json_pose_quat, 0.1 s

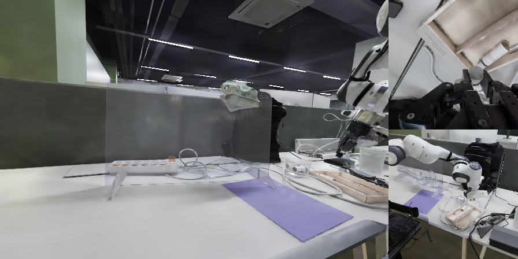R 460 -632 131, 35 11 -93, -52 85 -10, 22. Camera 50 316 290, 91 -40 -10, -40 -92 5
{"arm": {"position": [0.460, -0.632, 0.131], "rotation": [0.186, -0.275, 0.943, 0.004], "gripper": 0.022}}

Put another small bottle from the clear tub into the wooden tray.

{"arm": {"position": [0.438, -0.636, 0.140], "rotation": [0.227, -0.158, 0.961, 0.016], "gripper": 0.000}}
